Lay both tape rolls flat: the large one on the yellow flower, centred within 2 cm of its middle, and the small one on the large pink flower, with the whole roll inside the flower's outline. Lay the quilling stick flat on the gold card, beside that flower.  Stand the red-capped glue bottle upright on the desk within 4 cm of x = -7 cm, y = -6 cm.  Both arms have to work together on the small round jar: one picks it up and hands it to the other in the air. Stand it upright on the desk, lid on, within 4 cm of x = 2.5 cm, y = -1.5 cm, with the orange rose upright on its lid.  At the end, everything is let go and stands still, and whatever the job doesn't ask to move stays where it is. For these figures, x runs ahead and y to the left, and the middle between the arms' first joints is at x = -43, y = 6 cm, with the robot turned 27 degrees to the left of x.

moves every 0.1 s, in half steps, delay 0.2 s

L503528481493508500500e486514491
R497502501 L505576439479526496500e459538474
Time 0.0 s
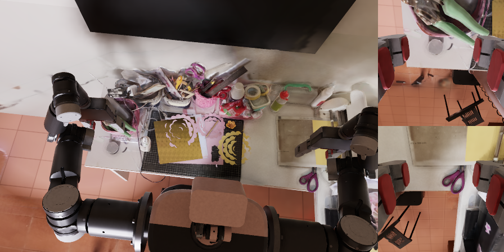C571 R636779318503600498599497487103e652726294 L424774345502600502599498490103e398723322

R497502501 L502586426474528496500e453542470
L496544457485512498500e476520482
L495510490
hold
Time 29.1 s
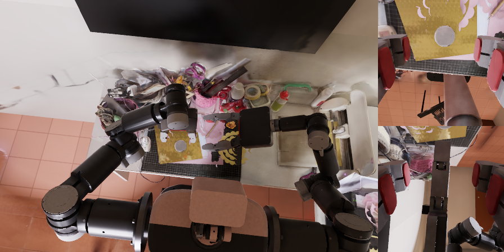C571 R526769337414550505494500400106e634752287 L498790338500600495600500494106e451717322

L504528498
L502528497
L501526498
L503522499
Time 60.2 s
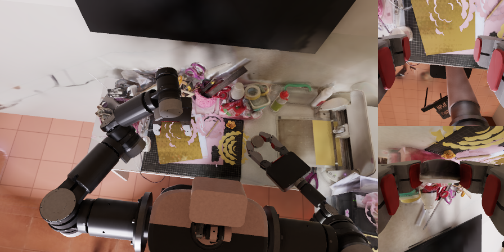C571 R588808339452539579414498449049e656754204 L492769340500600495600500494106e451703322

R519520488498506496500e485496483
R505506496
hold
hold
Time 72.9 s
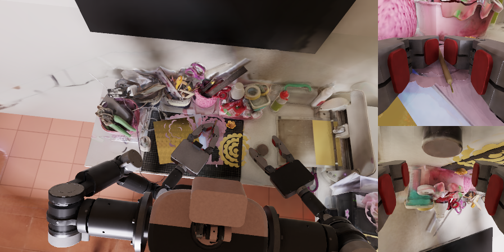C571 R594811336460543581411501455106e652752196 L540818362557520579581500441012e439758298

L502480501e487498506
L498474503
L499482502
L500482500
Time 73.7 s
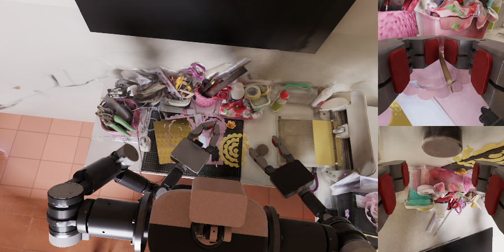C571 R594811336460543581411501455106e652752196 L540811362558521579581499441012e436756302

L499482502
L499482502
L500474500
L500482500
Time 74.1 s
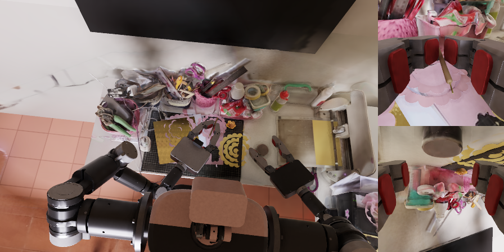C571 R594811336460543581411501455106e652752196 L540807362558521579581499441012e436755303

L499494502
hold
hold
hold
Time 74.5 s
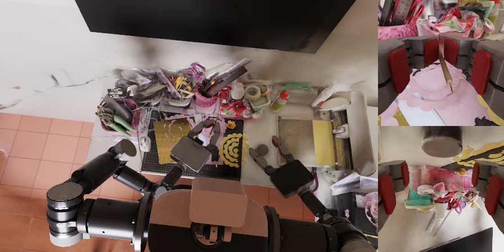C571 R594811336460543581411501455106e652752196 L540805362558521579581499441012e433753306

hold
L494496494504506500500e489496507
L474490470512520500500e456488524
L444492436514536500500e419472541
L411506401507546500500e396456548
L386522381498546503500e393446541
L385528387489538507500e409448528
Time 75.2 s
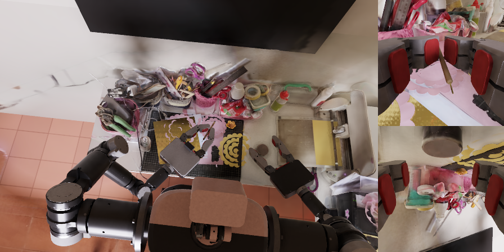C571 R594811336460543581411501455106e652752196 L529804349575515565565503424012e422748311

L418520424489522507500e440462516
L465508473496508502500e476486504
L493502496
hold
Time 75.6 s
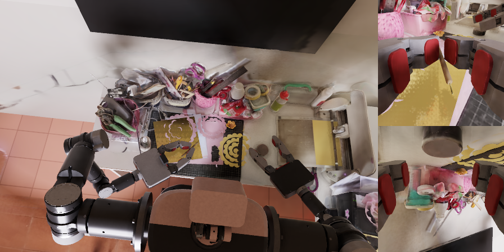C571 R594811336460543581411501455106e652752196 L512808333585521549550500413012e408741316

hold
hold
L499510502
L498520506
L498524506
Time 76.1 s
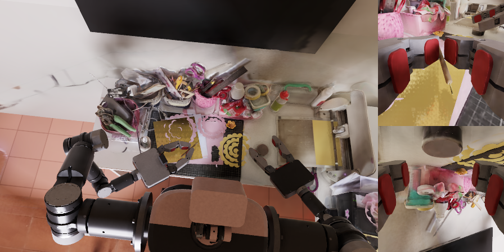C571 R594811336460543581411501455106e652752196 L512808334585520549550500414012e407741316

L499524502
L500524500
L500524500
L500518500
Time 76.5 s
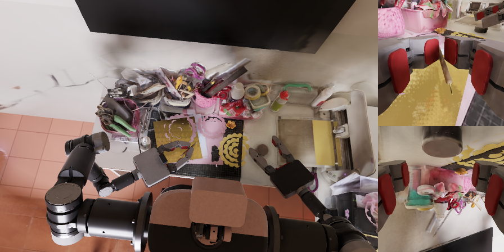C571 R594811336460543581411501455106e652752196 L511813335585520550550500414012e408744314

L500512500
L501506498500500500516e490504494
L501502498500500500516e489502495
L498500503500498500505
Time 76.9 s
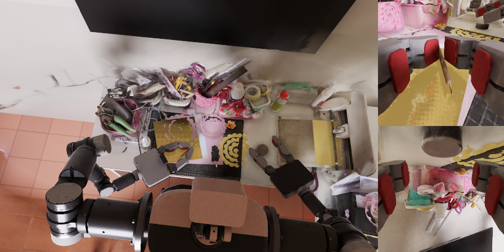C571 R594811336460543581411501455106e652752196 L512816334585520549550500413022e408746313

hold
hold
L500500500500500500505
hold
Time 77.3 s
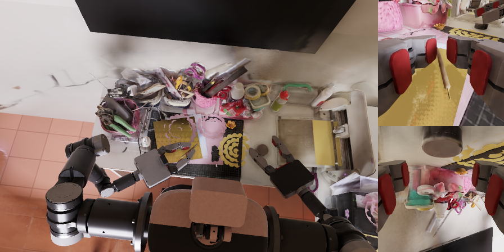C571 R594811336460543581411501455106e652752196 L512816334585520549550500414029e408746312

hold
L500500500500500500505
hold
hold
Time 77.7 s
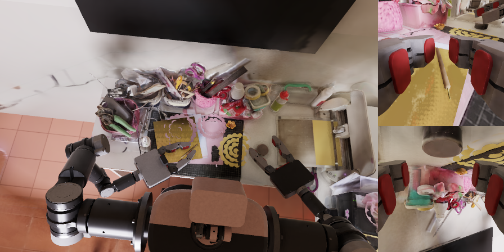C571 R594811336460543581411501455106e652752196 L512816334585520549550500414028e408746312

hold
hold
hold
hold
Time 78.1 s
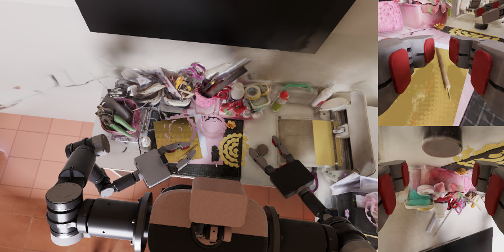C571 R594811336460543581411501455106e652752196 L512816334585520549550500414023e408746312

hold
hold
hold
hold
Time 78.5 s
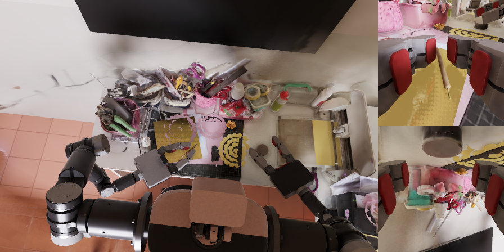C571 R594811336460543581411501455106e652752196 L512816334585520549550500414025e408746312

hold
hold
hold
hold
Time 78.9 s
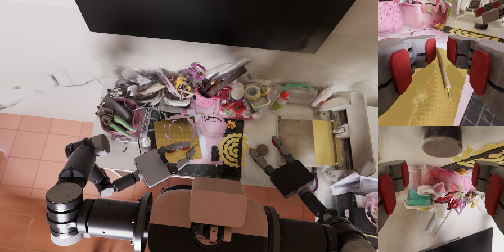C571 R594811336460543581411501455106e652752196 L512816334585520549550500414029e408746312

hold
L500500500500500500505
hold
hold
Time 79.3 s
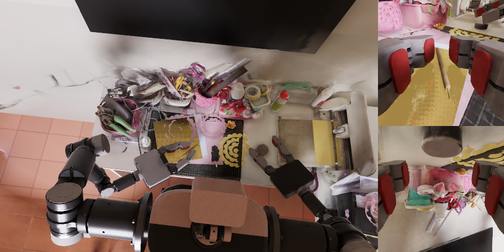C571 R594811336460543581411501455106e652752196 L512816334585520549550500414028e408746312

hold
hold
hold
hold
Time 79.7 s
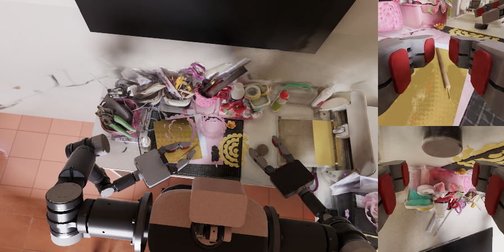C571 R594811336460543581411501455106e652752196 L512816334585520549550500414023e408746312

hold
hold
hold
hold
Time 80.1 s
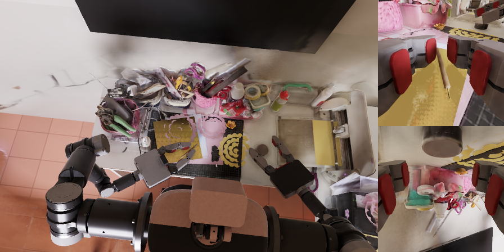C571 R594811336460543581411501455106e652752196 L512816334585520549550500414024e408746312

hold
hold
L500500500500500500505
hold
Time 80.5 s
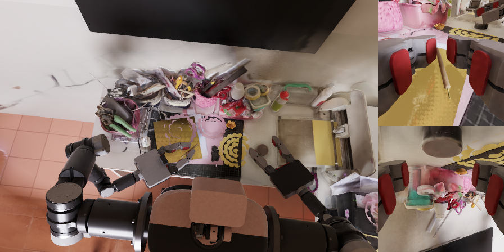C571 R594811336460543581411501455106e652752196 L512816334585520549550500414029e408746312

hold
hold
hold
L500498500
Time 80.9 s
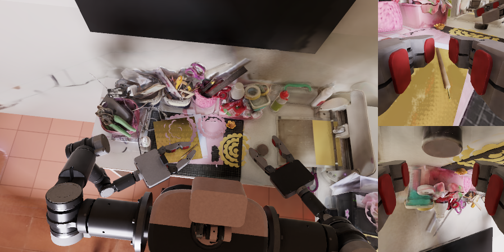C571 R594811336460543581411501455106e652752196 L512816334585520549550500414028e408746312

hold
L500494500
L500490500
L500482500
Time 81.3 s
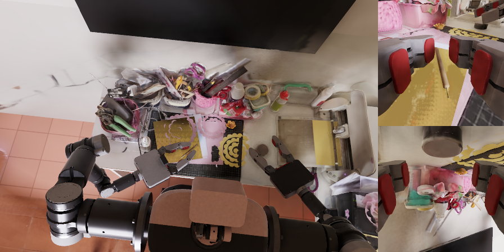C571 R594811336460543581411501455106e652752196 L512816333585520549550500413024e407746313

L500478500
L500478500
L500478500
L499478502500500500540
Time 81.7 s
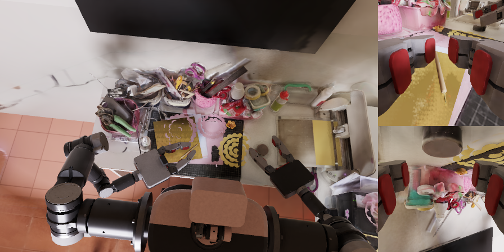C571 R594811336460543581411501455106e652752196 L512812333585521549550500413022e406743314

L501476503500500500540e482482505
L499476502500500500540e481482504
L499476502500500500540
L500488500500500500525
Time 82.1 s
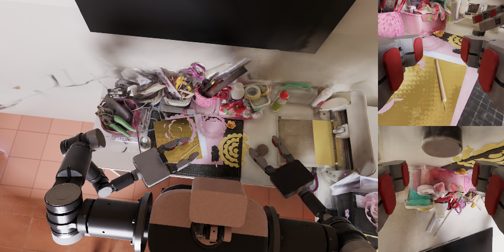C571 R594811336460543581411501455106e652752196 L512807334585520549550500414082e405741315

L499496502500500500507
hold
hold
hold
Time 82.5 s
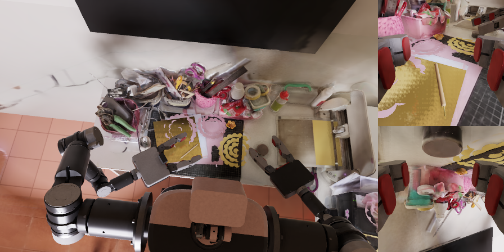C571 R594811336460543581411501455106e652752196 L512805334585520549550500414106e403739315

hold
L491496487497500498500e492500497
L462482455488498493500e471504489
L427460421478492486500e447506476
L400434408468486480500e425504465
L383406419461478475500e415496455
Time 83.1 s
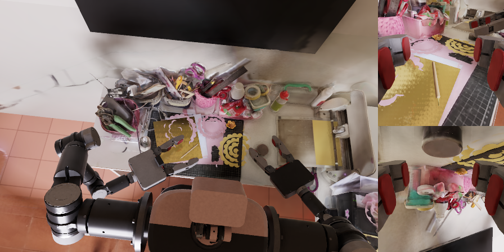C571 R594811336460543581411501455106e652752196 L504800325585519550552490415106e397739313

L371388449458468476500e413488450
L368386485460460477500e419480449
L374398515465456480500e431478452
L396424529472462485500e450478463
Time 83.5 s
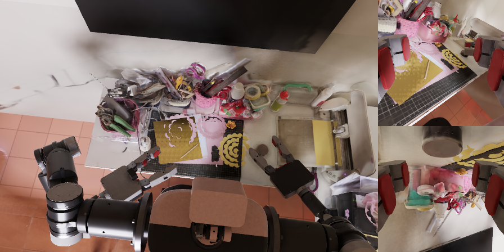C571 R594811336460543581411501455106e652752196 L478777314576520562564457436106e381738304

L434458522484476492500e471484479
L473486509494490498500e489494491
L494498501
hold
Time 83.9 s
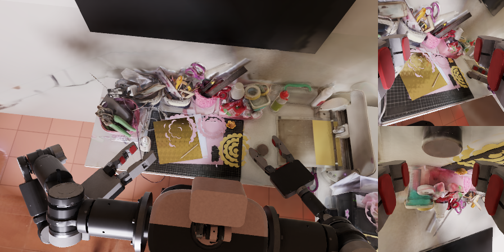C571 R594811336460543581411501455106e652752196 L463766319564524573570445455106e373735298

hold
hold
R496500502e491506499
R485496512502508504500e464520494
R470488526507516507500e425538488
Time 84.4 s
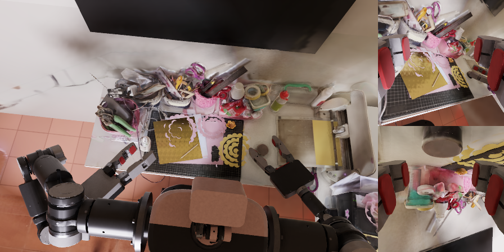C571 R594812336460543581411501455106e648754196 L463766319564524573571445456106e373735298

R457472539510520511500e403546493
R454456547512518510500e405542504
R458448547512516510500e416534509
R474462533508510505500e444522510
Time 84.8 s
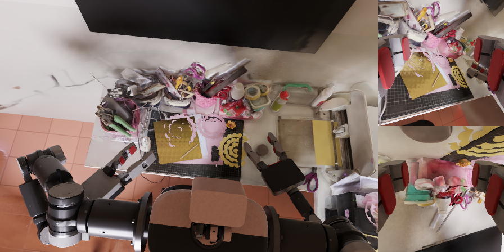C571 R586805343468535588406498466106e636760195 L463766319564524573571445456106e373735298

R489482514503504502500e478508505
R498496503
hold
hold
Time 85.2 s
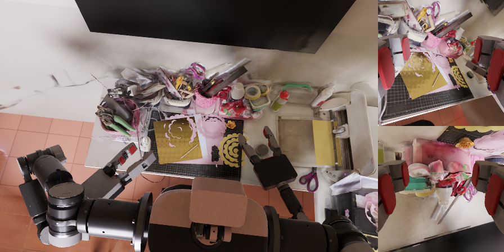C571 R582801347471531590405497470106e626764197 L463766319564524573571445456106e373735298

hold
R495514504497502501500e490506505
R480550513491508499500e478520524
R455576526490512496500e466534547
R435562539496514495500e459542564
R428522547506512494500e458538570
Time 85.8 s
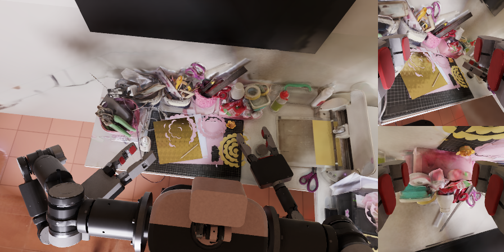C571 R578810350476536590403496476106e623767201 L463766319564524573571445456106e373735298

R427484544512508496500e462530564
R450476530511506498500e475518543
R475486513e490506520
R493496503
